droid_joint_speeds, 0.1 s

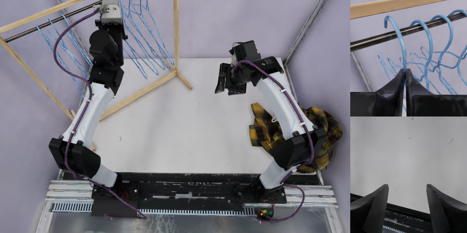R joints 19 97 106 -66 -7 22, 355 -142 263, 45 30 -84, 6 -95 -30, 56. L joints -14 88 93 13 -21 14, 481 259 509, 95 13 28, 16 -98 -11, 4. Camera -160 16 962, 49 4 -87, 3 -100 -3

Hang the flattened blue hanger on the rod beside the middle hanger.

[0.00, 0.00, 0.00, 0.00, 0.00, 0.00, 0.35, 0.00, -0.01, -0.02, 0.04, 0.00, 0.00, 1.00]
